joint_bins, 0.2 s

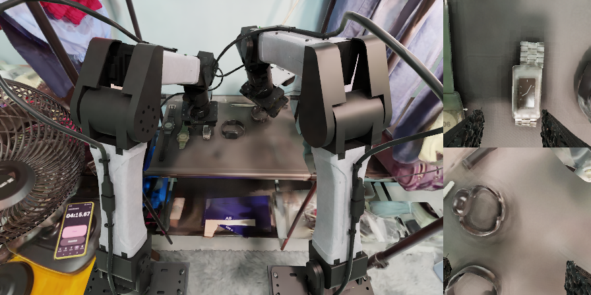R joints 18 120 102 -58 19 64, 453 -103 110, 31 -24 -92, -74 -66 -8, 81. L joints -15 119 86 -44 -4 -15, 430 87 44, 24 0 -97, 1 -100 0, 45. Camera -88 7 573, 63 2 -77, 3 -100 -1

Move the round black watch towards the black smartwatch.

127 154 163 114 132 144 222 131 87 104 122 127 132 139
